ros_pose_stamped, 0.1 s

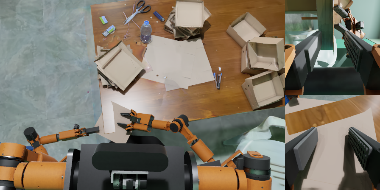R 287 79 17, 21 80 -57, 97 -25 0, 46. L 230 206 3, 23 -97 0, -1 0 100, 34. Camera 17 -21 1337, 30 -1 -96, 3 -100 1
right_pose: {position: {x: 0.2866, y: 0.0788, z: 0.0173}, orientation: {x: -0.699, y: -0.544, z: -0.369, w: 0.284}}
right_gripper: {position: 0.0461}
left_pose: {position: {x: 0.2295, y: 0.2060, z: 0.0030}, orientation: {x: 0.703, y: 0.077, z: 0.087, w: 0.701}}
left_gripper: {position: 0.0343}

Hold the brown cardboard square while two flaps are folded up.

right_pose: {position: {x: 0.2857, y: 0.0808, z: 0.0164}, orientation: {x: -0.699, y: -0.547, z: -0.365, w: 0.282}}
right_gripper: {position: 0.0468}
left_pose: {position: {x: 0.2307, y: 0.2047, z: 0.0032}, orientation: {x: 0.703, y: 0.077, z: 0.087, w: 0.701}}
left_gripper: {position: 0.0360}
